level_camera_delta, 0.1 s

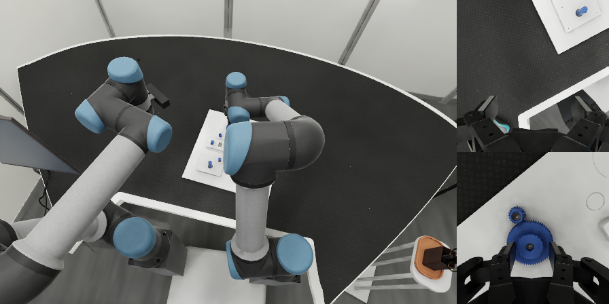R 45 1016 688, 0 100 -1, 60 -1 -80, 40. L -252 766 476, -2 100 -3, 71 0 -71, 85. Camera 1061, 2 88 47, 100 -2 0

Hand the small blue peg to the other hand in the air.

R505471501499498501500 L500500500
